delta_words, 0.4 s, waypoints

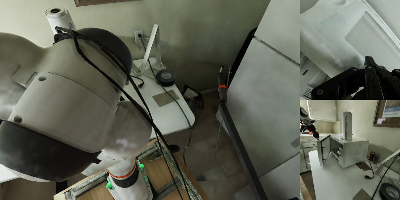R -471 576 460, 14 88 45, -83 35 -44, 0. Camera 862, 0 74 67, 100 0 0

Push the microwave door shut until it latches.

R right 47 away 52 tipaway 2 cw 5 tipright 2
